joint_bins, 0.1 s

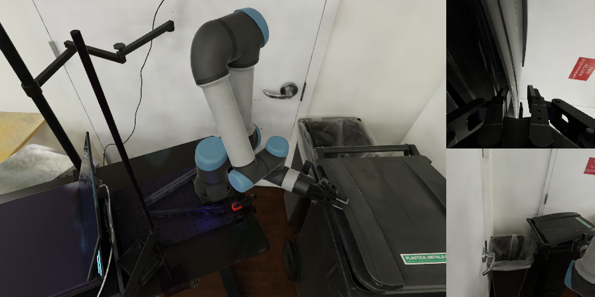R joints -251 -94 153 -58 71 82, 335 -313 182, 62 -79 -2, 11 7 99, 24. Camera -208 -623 1014, 25 61 -75, 93 -38 0

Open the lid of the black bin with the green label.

130 125 129 126 130 126 54
